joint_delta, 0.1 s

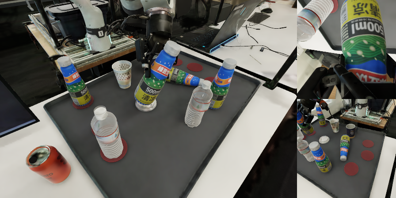R joints 6 17 -13 -118 -60 158 57, 683 -107 218, 46 -44 -78, 24 90 -36, 64. Camera 943 -350 477, -55 44 -71, 64 77 -1

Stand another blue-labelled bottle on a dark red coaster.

R536419511427466404467460
